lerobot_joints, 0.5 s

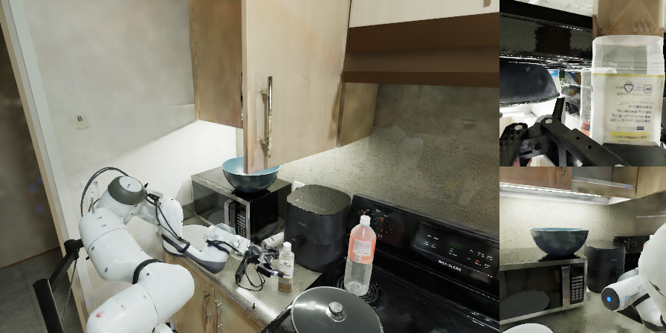R joints -91 -60 109 -137 -39 151 131, 544 -51 112, 39 -88 -28, 91 41 -2, 88. Camera -232 -530 858, 71 61 -33, 65 -76 0
{"j1.pos": -91.2, "j2.pos": -60.2, "j3.pos": 109.5, "j4.pos": -136.6, "j5.pos": -38.9, "j6.pos": 151.4, "j7.pos": 131.3, "grip.pos": 100}

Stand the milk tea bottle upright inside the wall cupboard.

{"j1.pos": -92.6, "j2.pos": -62.6, "j3.pos": 110.5, "j4.pos": -134.9, "j5.pos": -37.3, "j6.pos": 151.9, "j7.pos": 132.0, "grip.pos": 95}
